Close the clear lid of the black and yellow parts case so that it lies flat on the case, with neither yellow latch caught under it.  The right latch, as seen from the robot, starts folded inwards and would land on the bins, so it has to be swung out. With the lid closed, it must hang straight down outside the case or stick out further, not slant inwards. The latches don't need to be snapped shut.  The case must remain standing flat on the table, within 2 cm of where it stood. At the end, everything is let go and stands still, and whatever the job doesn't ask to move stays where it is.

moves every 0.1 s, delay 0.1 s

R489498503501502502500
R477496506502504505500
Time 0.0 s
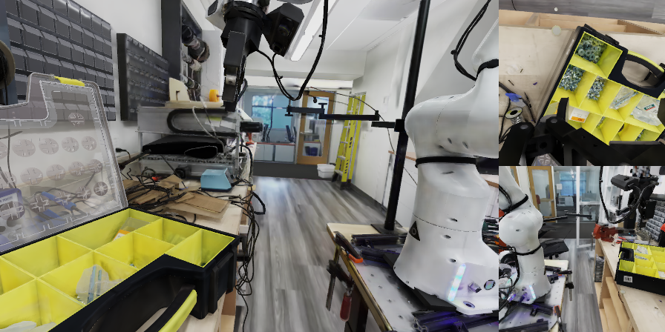C511 R486497361488598483504483401088e613416363

R456492512504507509500
R440489516506510511500
R426486521508513513500
R417485523509515514500
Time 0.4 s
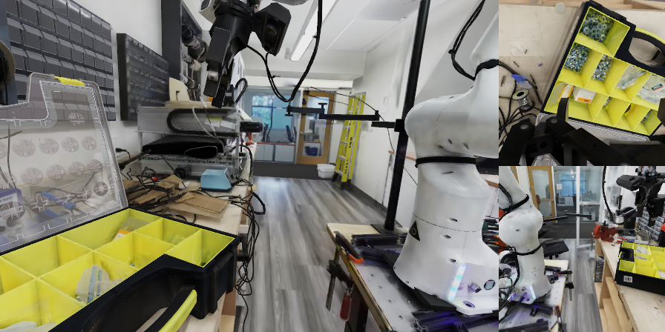C511 R476495364478597486499486401088e609415363

R411485525509516515500
R409485525509516516500
R408485526509516516500
R408485525509516516500
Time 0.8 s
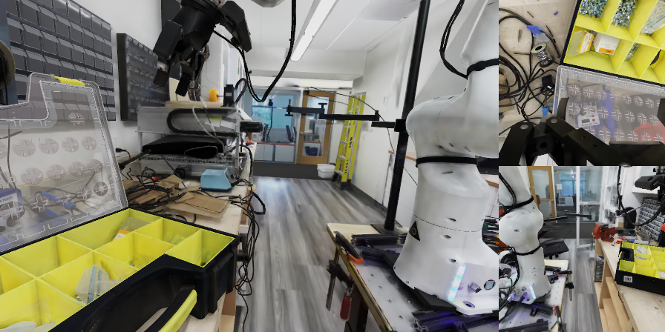C511 R452490371461592499487493401088e596415362

R407484525508515516500
R406483525508515517500
R412484523507514516500
R418486522506513515500
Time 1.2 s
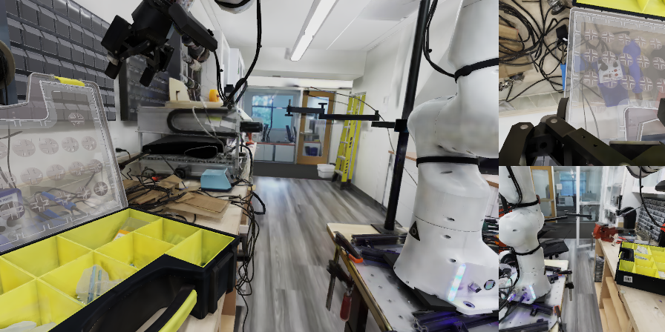C511 R428486377448584514473499404088e579417362

R430488518505511512500
R440489516504510511500
R453490513503508509500
R464491510502506507500
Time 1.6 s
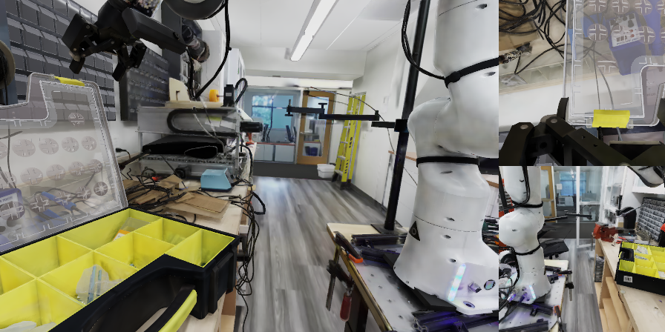C511 R410483382441577524463500407088e566421363

R476493505502503505500
R484494502501502503500
R490496501
R493497501
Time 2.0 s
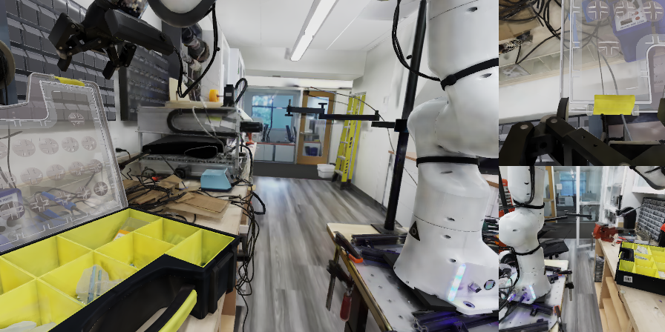C511 R404482384439574527460500408088e561424364

R495497501
R496498501
R496499500
R497500500
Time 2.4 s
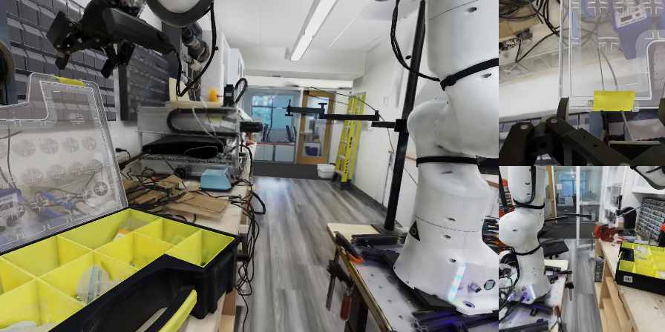C511 R403481384438574527459500409088e560424363

hold
hold
hold
hold
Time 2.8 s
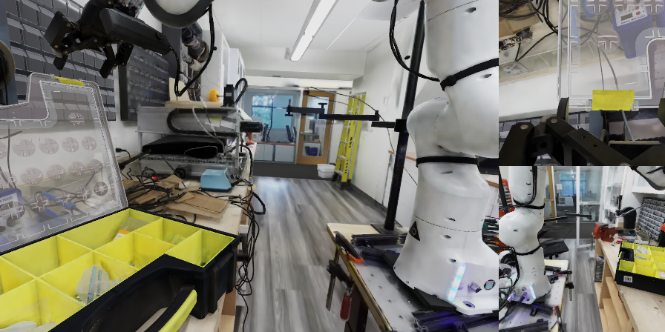C511 R402481384438573528459500409088e559425363

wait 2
R496505501500500500480
R493509501500500500480
R490512502500500500482
R488513502500499500493
